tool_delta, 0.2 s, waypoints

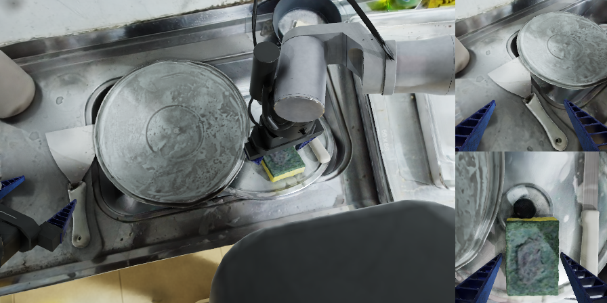R 104 730 206, -3 100 -7, 93 5 36, 87. L -312 620 108, 31 64 70, 92 -1 -39, 102. Camera 844, 0 96 28, 100 0 0

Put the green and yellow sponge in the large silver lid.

R501500500500501500460 L500500500500500500501
